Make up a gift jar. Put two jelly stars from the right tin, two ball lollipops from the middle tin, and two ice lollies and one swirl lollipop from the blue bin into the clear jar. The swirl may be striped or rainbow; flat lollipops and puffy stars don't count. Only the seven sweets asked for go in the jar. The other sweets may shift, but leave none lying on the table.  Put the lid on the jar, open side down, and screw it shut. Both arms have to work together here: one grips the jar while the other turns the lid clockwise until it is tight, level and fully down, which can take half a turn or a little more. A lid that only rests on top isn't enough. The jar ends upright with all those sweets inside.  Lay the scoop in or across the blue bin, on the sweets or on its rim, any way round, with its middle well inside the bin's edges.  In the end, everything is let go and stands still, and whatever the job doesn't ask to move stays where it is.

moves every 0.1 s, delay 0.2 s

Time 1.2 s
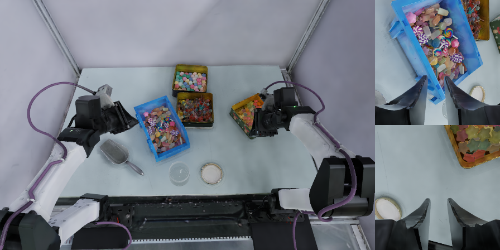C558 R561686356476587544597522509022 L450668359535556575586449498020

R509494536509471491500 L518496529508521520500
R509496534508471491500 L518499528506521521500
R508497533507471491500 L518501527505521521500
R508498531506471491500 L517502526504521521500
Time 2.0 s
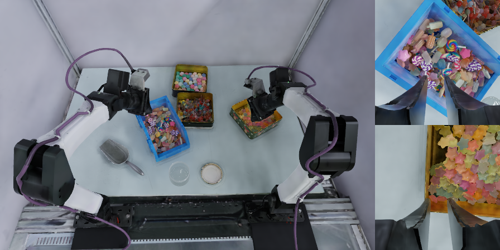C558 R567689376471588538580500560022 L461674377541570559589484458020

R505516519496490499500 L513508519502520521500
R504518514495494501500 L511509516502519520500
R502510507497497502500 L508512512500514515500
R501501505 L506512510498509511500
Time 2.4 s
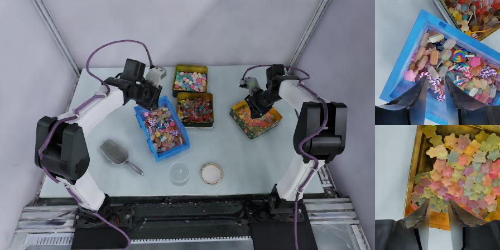C558 R568693382471590532571498571022 L465678383538576552582498443020

R500494504 L505510509498506507500
R500492505502499502500 L505507508498504504500
R499492505502499502500 L505500505500503503500
R499492505 L505498505
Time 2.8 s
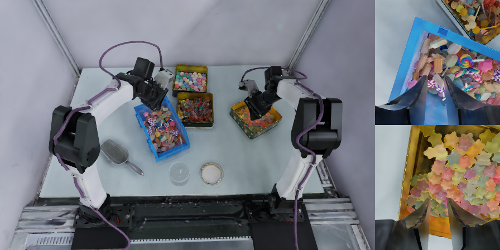C558 R569698383471592528569500572022 L467684387534583545575505434020

R499493504 L506497505501502501500
R499496502 L506499506500502501500
R499498499 L506502506
L506502506499502501500
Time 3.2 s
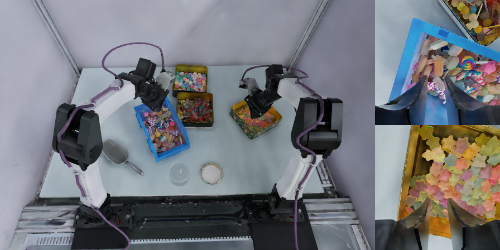C558 R569696384470591529569500572022 L467687387533584543575505434020

L506500504
L506497505
L505494503
L505492503
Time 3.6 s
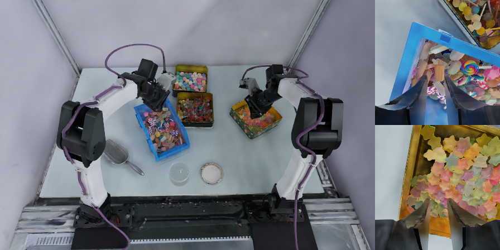C558 R569696384469591528569501573022 L467689388532585541575504434020

L505492503
L505492503
L505492503
L505493503
L504496501
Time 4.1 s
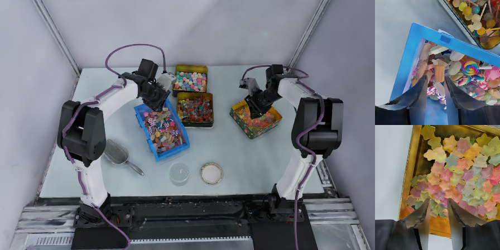C558 R569696384469591528569501573022 L467689389532585541574504433020

hold
L500502499
hold
hold
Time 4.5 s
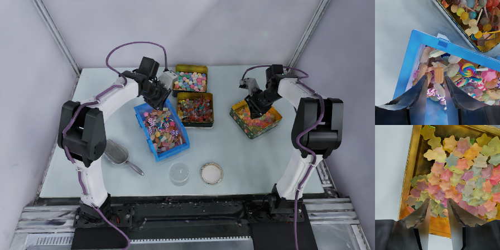C558 R569696384469591528569501573022 L469688389533585542573505432020

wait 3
R495508490494499501500 L497505498498500501500
R489517479487497501500 L495510495496499502500
R489525477485497501500 L495516495494499503500
R491532479484498501500 L495520495494499503500
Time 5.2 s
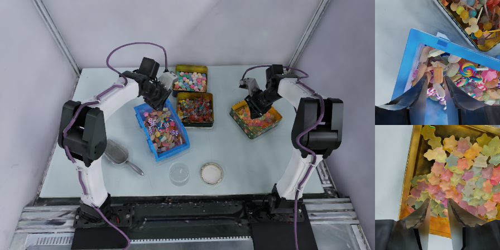C558 R569696383469591528569502573022 L469688389533585541573505432020

R493534484486498501500 L496519496494499503500
R494532486487499501500 L496517497495499502500
R496526489490499501500 L496514497496499502500
R497522490491499501500 L497511498497499502500
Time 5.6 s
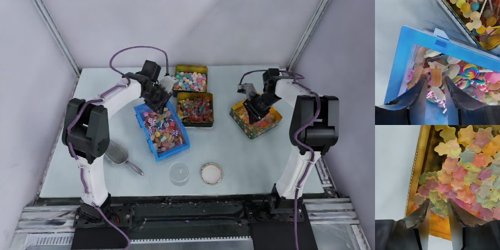C558 R568701379468593518568509573022 L468693387531588536573502432020

R497518491492499501500 L497507498
R497516492493499501500 L497507498
R497513493494499500500 L497507498
R497511494495499500500 L497507498
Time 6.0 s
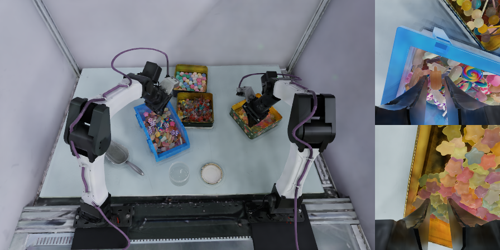C558 R568705378468594514568512572022 L468695387530589535573502432020

R497511495495499500500 L497507498
R497511495495499500500 L497507497
R497510495496499500500 L497507497
R497506496 L498507497
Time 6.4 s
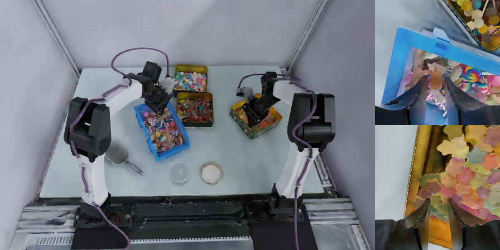C558 R568706377468594513568513572022 L468695387530589535573502432020

R497505497498499500478 L498506497498500501480
R497505497498499500478 L498506497498500501480
R498504497498500500483 L499506496497500500488
R498504497499500500483 L499506496497500500488
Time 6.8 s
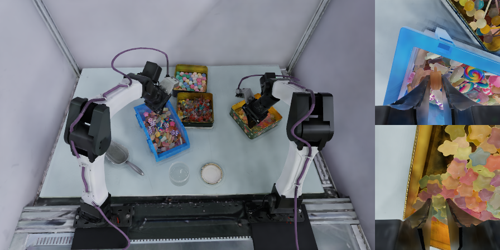C558 R568706377468594511568514572018 L468695388529589535573503432013

R498504497499500500483 L499506496497500500488
R498504497 L499506496
R498504497 L499506496
R499497499501500500490 L499499496499500499490
R499490500503500500490 L499492497501500499490
R499477503507500500490 L500479498504500497490
R499465506511500500490 L500467499507500496490
R499446506516500500490 L502449491510500495490
R501430504521500499490 L504432484514500493490
R502442502518501500490 L509436471512499494490
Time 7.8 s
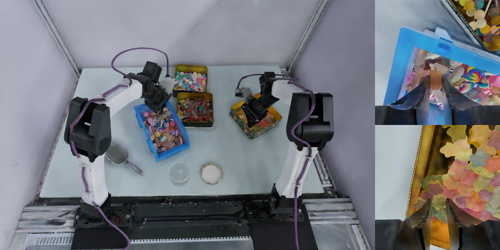C558 R567704378468594513567512573018 L468695388529589536573503432013

R502463498511501500490 L515449462508499496490
R502486496504501500490 L517471454503498498490
R502499495 L511487464
R502500495 L507492463498496500490
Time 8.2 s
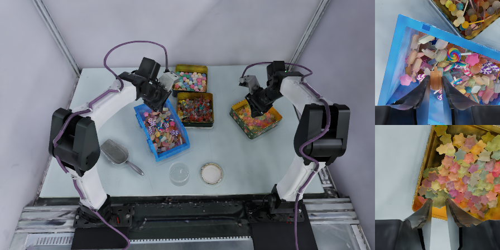C558 R567688380468590529567500574018 L470681382532584544573507432013

R502500496 L507486464499495499490
R502498497 L510482458500495499490
R502495500 L510479465502496498490
R502494502 L509480465501496498490
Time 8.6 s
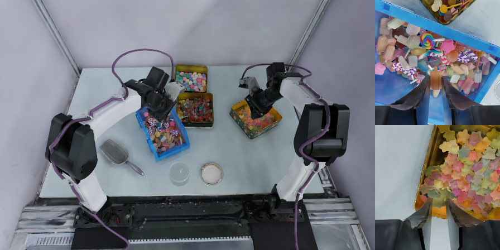C558 R567690378468591527567501574018 L474683369529588538574506433013

R502494502 L507484465501495498490
R501494502 L508487457499495499490
R501495502 L507487464500496499490
R501498502 L507485465500495498490
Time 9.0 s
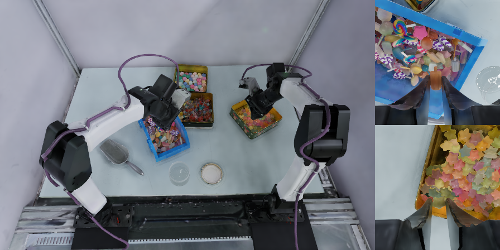C558 R567689378468591527567501574018 L479681358527589537574505433013

R501500502 L506486465500494499490
R500501502 L508488457499494499490
L506488465499495499490
L505490465499494499490
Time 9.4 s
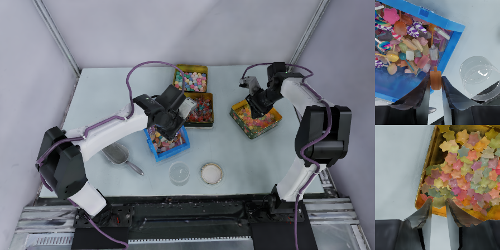C558 R567688378468590529567500574018 L482681349525590535575505434013

L504493465499493499490
L506495459499494499490
L504493467499496498490
L502498474500495498490
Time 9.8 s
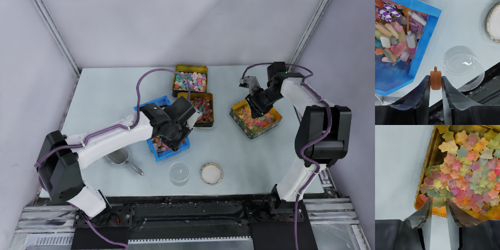C558 R567688378468590529567500574018 L487681336522592532576504435013

L500502482502494497490
L500506482502495497490
L504503483503497496490
L507499491504497494490
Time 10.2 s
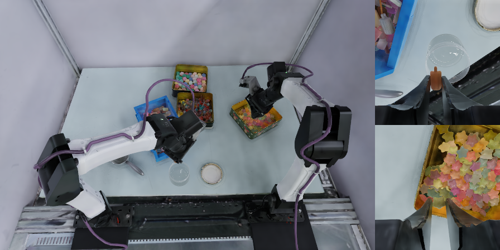C558 R567688379468590529567500574018 L489684328520594529577504437013

L508497496505497493490
L506497498505497493490
L506497499505498493490
L506496499505498493490
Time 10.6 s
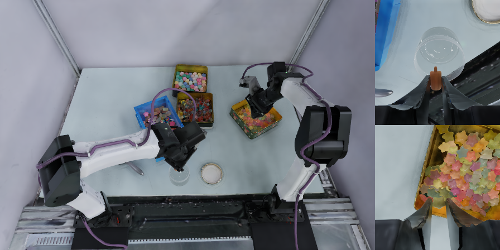C558 R567688379468590529567500574018 L489689322517594528578505437013

L506496499504498493490
L506496499504498493490
L506493500504499493490
L506491501504499494490
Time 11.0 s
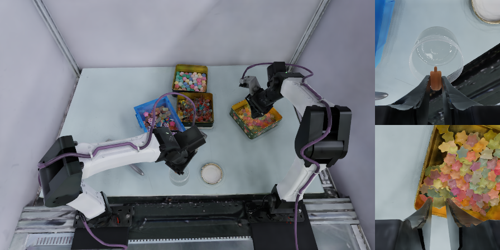C558 R567688379468590529567500574018 L489691321517594529578505438013

L505489502504499494490
L505489503504499494490
L504489503504499494490
L504489503504499494490
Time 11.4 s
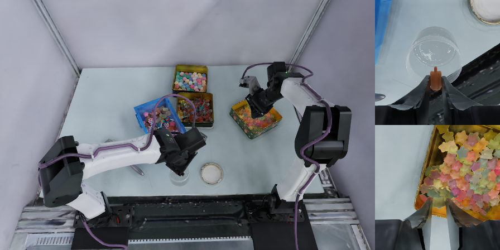C558 R567688379468590529567500574018 L490692320518594529578504438013

L503490502504499495490
L503492502503499496490
L501497501
hold
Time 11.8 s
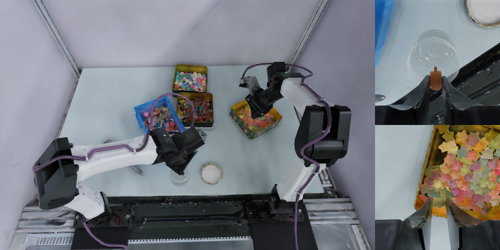C558 R567688378468590529567500574018 L491690321521592532579503438013

L499502500
hold
hold
hold
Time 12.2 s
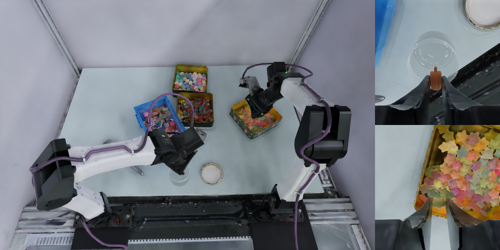C558 R567688378468590529567500574018 L491690321522592533579503439013

L499510502
L497519504
L497530504
L498534504
L502534504
L504533505
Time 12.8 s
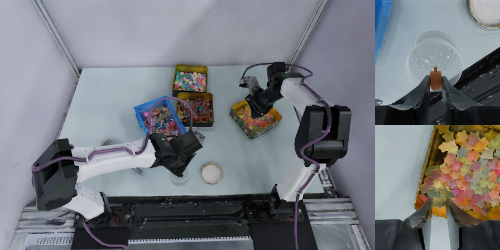C558 R567688378468590529567500574018 L490695320522592533579503439013

L504523505
L504513506
L504506505
L502504505
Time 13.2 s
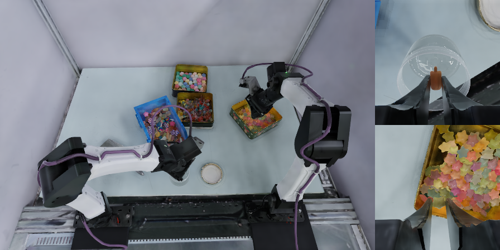C558 R567688378468590529567500574018 L489703320522592533579503439013

L500505503
L498505503
L498505502499501502514
L499503501499501502509
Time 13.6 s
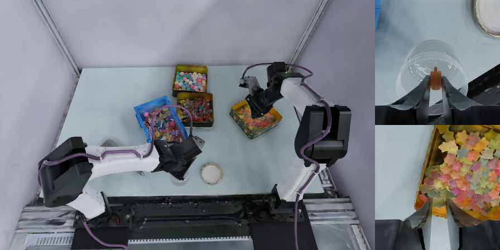C558 R567688378468590529567500574018 L491703321523591534579502439013

L500501500499501501508
hold
L501498499
L502498499
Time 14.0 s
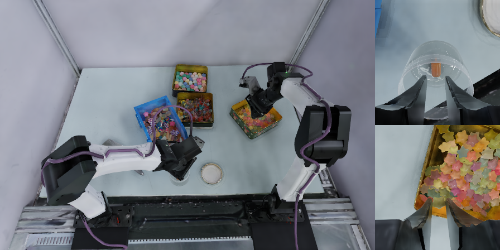C558 R567688378468590529567500574018 L490705322521592533579504439022

L502498499
L502487499
L502476499
L502462500500498499500
L500453499502496498500
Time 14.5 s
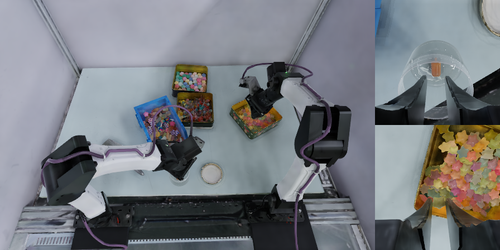C558 R567688378468590529567500574018 L490704322521592533579504438022

R494499495500497500490 L496447500504491498521
R487498490500493500490 L492446502507486498521
R484498488500492500490 L489455504507484500516
R474497480500487500490 L484465514508482500500
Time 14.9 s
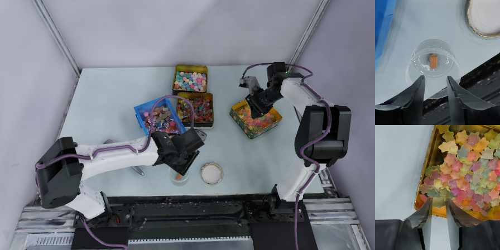C558 R567688378468590529567500574018 L492692323523591535581502441034

R465496471500483499490 L479472524509481501500
R465495469501483499490 L478476529509481500500
R463492467502481499490 L475478536510480499500
R465493467501481499490 L473479539512480498500
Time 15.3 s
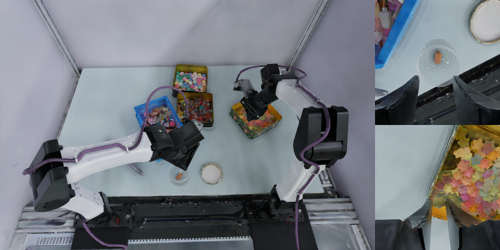C558 R560689375466591525560500580018 L490683326519589543588504452042

R467495468501482499490 L472481537512482498500
R465496466500481499490 L470484538512481497500
R465497464500481499490 L469488538512481497500
R467497465499481499490 L469492537512482497500
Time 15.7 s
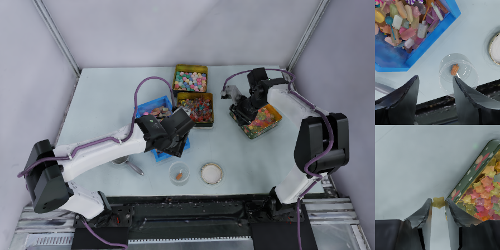C558 R549687367462590521545498589018 L483679337511585551595507468042

R466496464499481499490 L470495538513482498500
R466497464499480499490 L473496540513482497500
R469497464499481498490 L478495540513483497500
R468497463500481498490 L482494544513482497500
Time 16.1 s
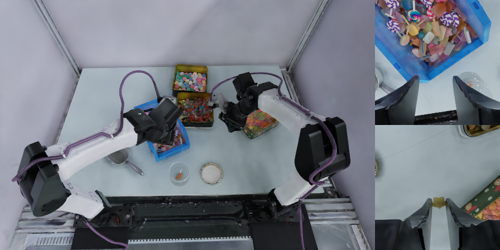C558 R538686359459590514528498596018 L474678347503581559599507485042

R469497463500481498490 L486495546513481497500
R471498465500482498490 L489498545512482498500
R472498466500482498490 L492496550513481498500
R472498467500482497490 L496490554515481496500
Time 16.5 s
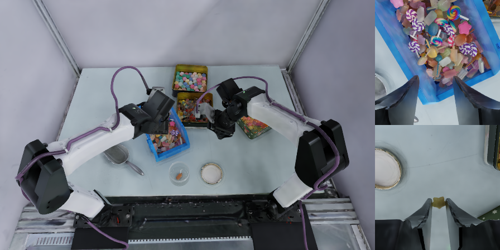C558 R527685350457590507509497600018 L468678358495576565600506501042

R473497469500483498490 L498486555516481496500
R470496469501482498490 L498490551515481496500
R469494472502482498490 L497493546515481496500
R469494475502482498490 L496496540514482497500
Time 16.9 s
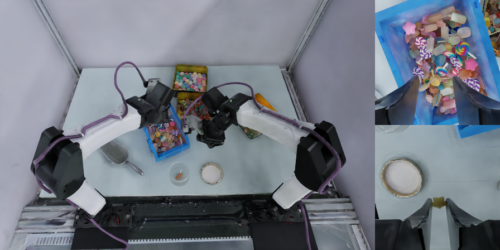C558 R517684340458591498492498600018 L467680372485571568599505516042

R468496475502482497490 L495501534510485499500
R469498474501482496490 L495504530506488501500
R472499475501483496490 L495506526503491502500
R475502477502484497490 L495507520502493502500
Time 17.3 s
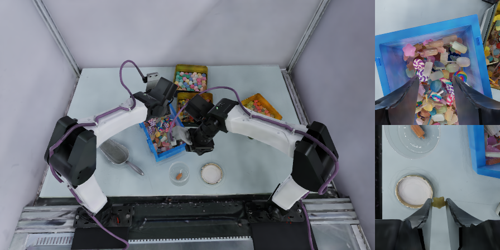C558 R506683332458590492474497597018 L466682382477567570596503528042

R480504481502487497490 L495507514502494503500
R483505484502490497490 L495506510502495503500
R485505487502491497490 L496503509502495502500
R491503492503494498490 L496499509503495502500
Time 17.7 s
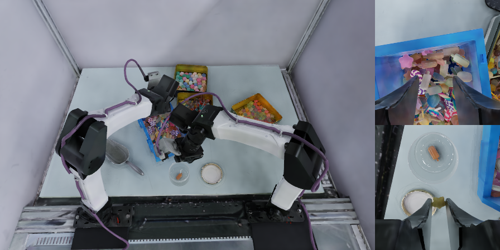C558 R498683324461591485460498592018 L465687386474569568595506531042

R494504495503496498490 L496496508504495501500
R495504497503498499490 L496494506504496501500
R494506497503498499490 L495494505504496501500
R493507497503499499490 L495494505504496501500
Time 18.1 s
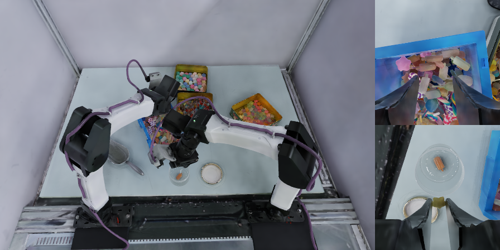C558 R494684321462591483456499590018 L466689387473569567595507532042

R493508497503499499490 L495494505504496501500
R493509497503500498490 L496495505504496501500
R494509498503500498490 L497495504503497500500
R497507499503500498490 L499496503
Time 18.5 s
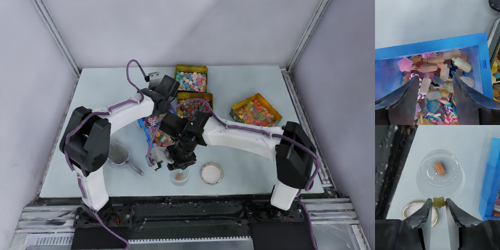C558 R492685320462591483454498589018 L465688387471568567594507533042

R499505500503500498490 L501497503
R500503501 L501498502
R501503501
R500503501
